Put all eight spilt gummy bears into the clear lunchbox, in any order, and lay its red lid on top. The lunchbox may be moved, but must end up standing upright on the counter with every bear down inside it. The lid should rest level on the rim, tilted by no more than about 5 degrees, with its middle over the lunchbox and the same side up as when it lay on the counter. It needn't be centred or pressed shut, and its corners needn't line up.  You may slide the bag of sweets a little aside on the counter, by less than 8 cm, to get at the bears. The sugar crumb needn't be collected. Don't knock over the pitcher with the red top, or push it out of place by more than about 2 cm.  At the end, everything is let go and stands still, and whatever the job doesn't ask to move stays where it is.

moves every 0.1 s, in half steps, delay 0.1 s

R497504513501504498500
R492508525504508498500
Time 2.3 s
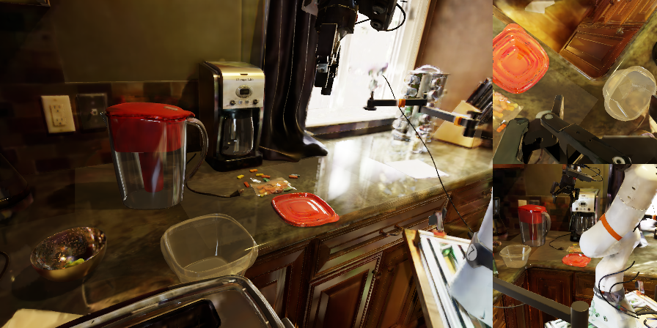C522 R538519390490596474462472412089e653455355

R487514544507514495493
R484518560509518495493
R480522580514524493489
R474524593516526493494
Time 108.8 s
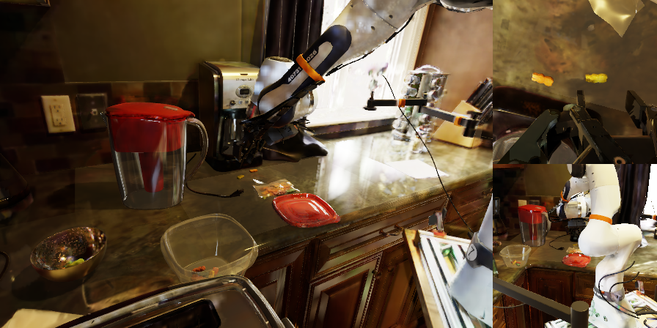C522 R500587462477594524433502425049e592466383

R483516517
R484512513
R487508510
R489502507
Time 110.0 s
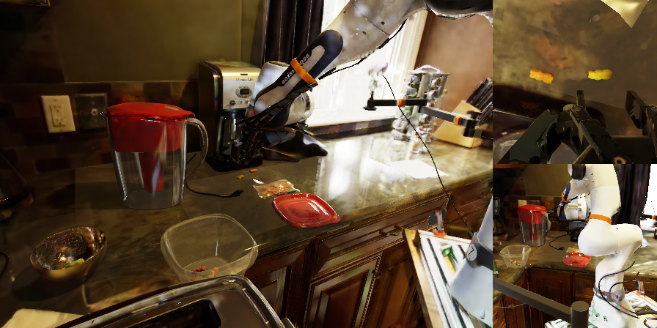C522 R498589465474594522434500425049e590468386

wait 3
R503514500501502498500
R503526500501504498500
R503536500
R503538500
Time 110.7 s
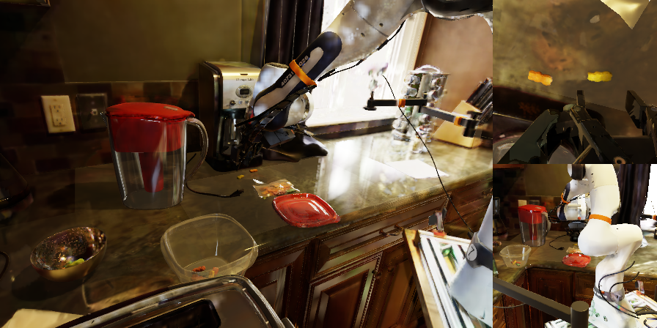C522 R498590465474594522434500425049e589469386

R503528500
R501522498
R500518500
R498516499
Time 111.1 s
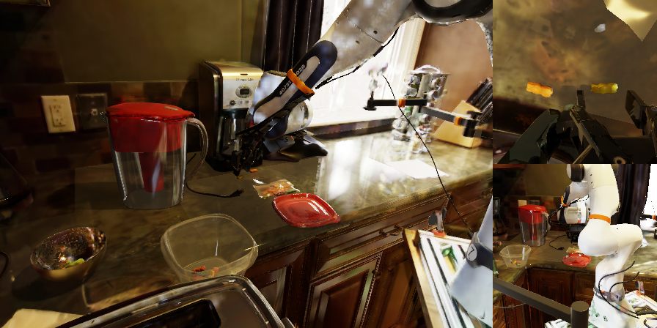C522 R499596465475594523434501425049e587471387

R498516499
R498516499
R497516497
R497512497
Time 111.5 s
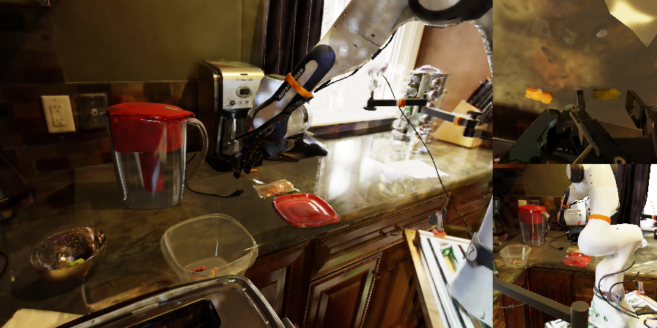C522 R499598465475594523434501425049e586472388

R497506497
R497502497
hold
hold
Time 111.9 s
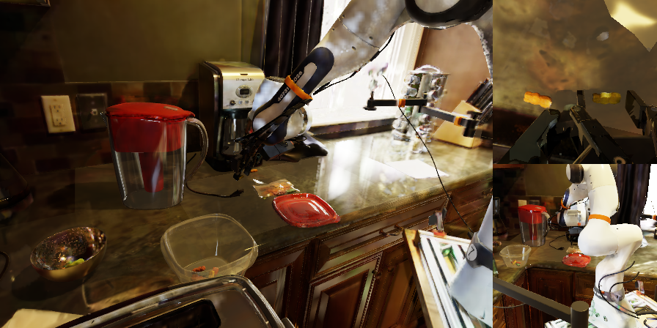C522 R499599465475594523434501425049e585473388

R498500499499504502460
R498500499499504502460
R500500497499504502460
R500500497500502500466
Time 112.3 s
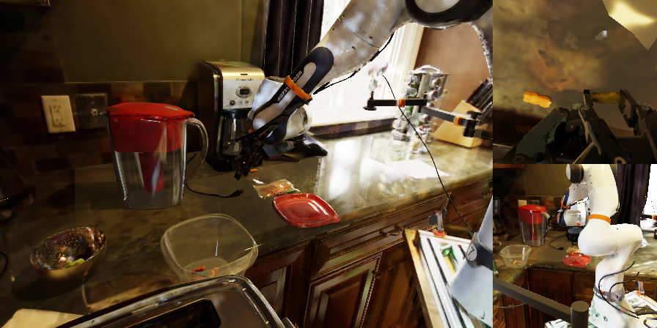C522 R499599465475594523433500426030e585473388

R501500498500502500475
R501500498500502500475
R500500500500500500475
hold
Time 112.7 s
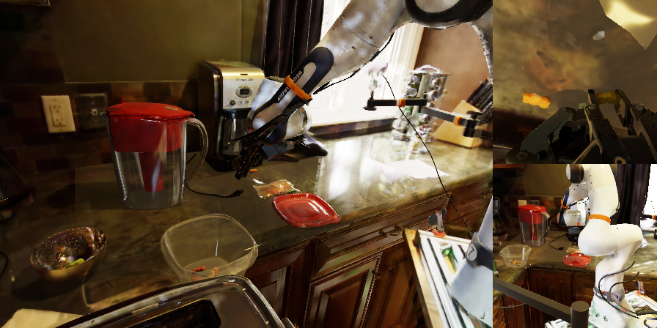C522 R498599465475594523432500426025e585472388

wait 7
R507488495
R510474491
R519448480
R528424469
R535408451500498497490
R542402436498498493490
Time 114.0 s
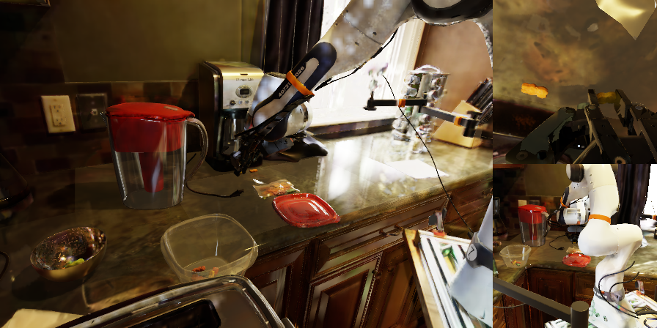C522 R497594464473593524433499426025e587470386

R541410420495496491490
R536418410495496488490
R529434402495494488490
R525444401495494488490
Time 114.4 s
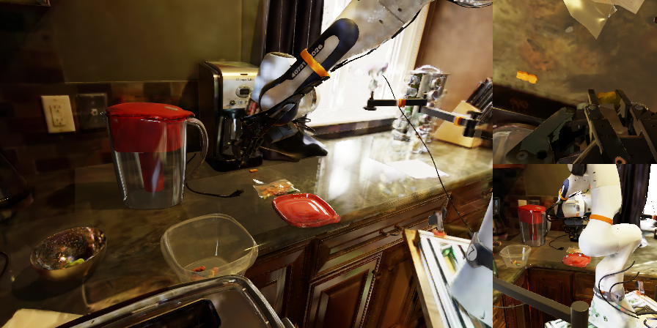C522 R498583456474594523435500424025e594464381

R519456399495492488490
R515464401494492485490
R509468401494490485490
R507472401494490485490
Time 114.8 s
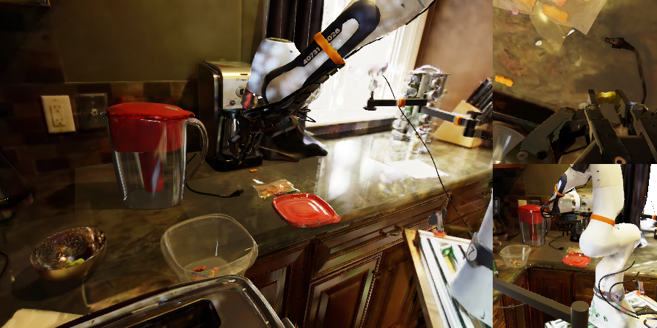C522 R496576440477595519440501420025e600460375

R504474402496490486490
R504474402496490486490
R502474403496490486490
R504474404496490486490
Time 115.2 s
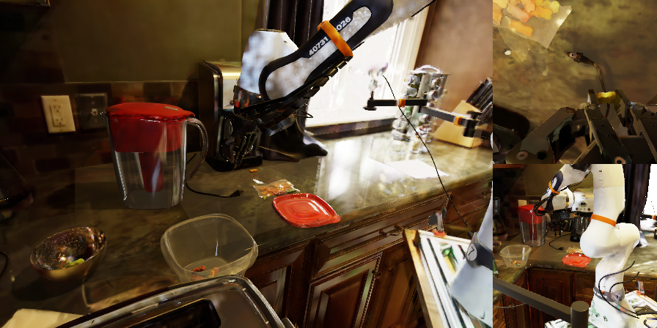C522 R493574425480597515445502416025e602458371

R503474406496490486490
R501474408497490485490
R500476409497490485490
R500478409499492486490
